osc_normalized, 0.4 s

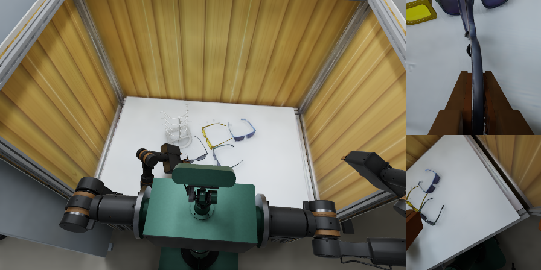R 179 -498 486, 55 0 -84, -51 -80 -33, 72. L 339 96 91, 26 -64 -72, -95 -29 -9, 5. Camera -179 0 1198, 53 2 -85, 7 -100 2

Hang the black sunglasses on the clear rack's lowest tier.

[0.000, 0.000, 0.000, 0.000, 0.000, 0.000, -1.00, 0.189, 0.205, 0.008, 0.003, -0.036, 0.094, 0.95]
